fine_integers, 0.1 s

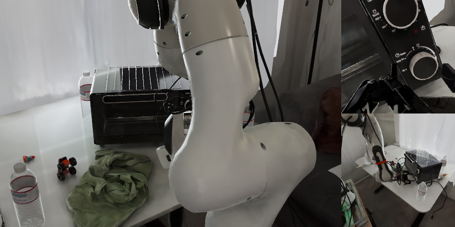R 565 -176 82, 87 -43 -24, -49 -78 -38, 65. Camera -418 307 767, 80 -34 -49, -39 -92 0
56528,-17554,8202,22292,-10173,19093,6478

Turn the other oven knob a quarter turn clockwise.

57264,-18839,7096,22077,-8969,18309,6434
